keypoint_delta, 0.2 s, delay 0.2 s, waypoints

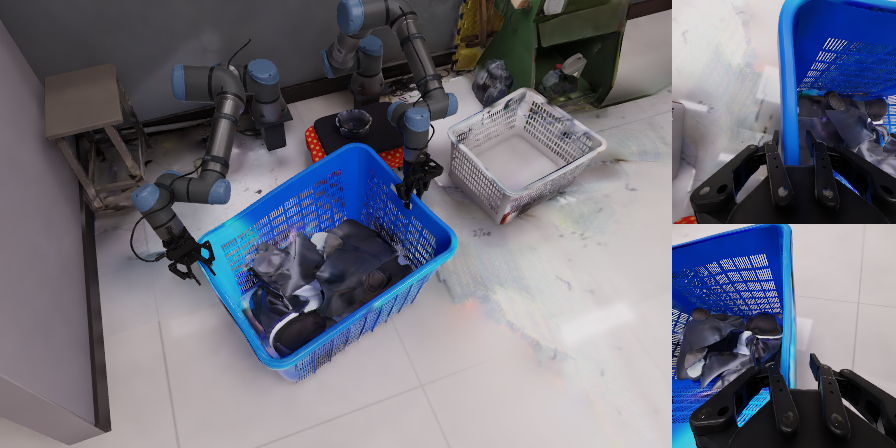R -406 1284 701, 41 83 -38, -82 15 -56, 45. L 241 1297 982, 4 94 -34, -82 -17 -55, 44. Camera 1650, -1 82 57, 100 1 0

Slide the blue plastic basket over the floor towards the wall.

R494501500494501494500499501 L493499498494499496502501501
